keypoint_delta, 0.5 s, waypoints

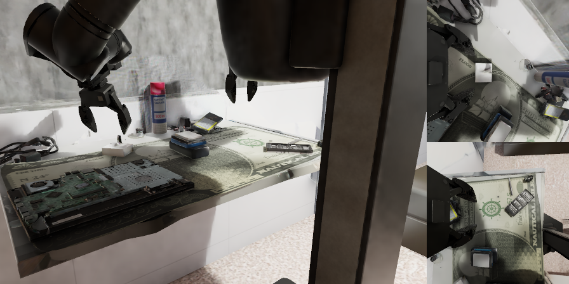R 98 156 1080, 1 100 0, -79 1 -61, 69. L -316 239 926, 7 94 34, 97 1 -23, 92. Camera 306, 0 27 96, 100 0 0

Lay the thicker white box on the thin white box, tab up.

R500499500500501502493499497 L509524526500499498500500498
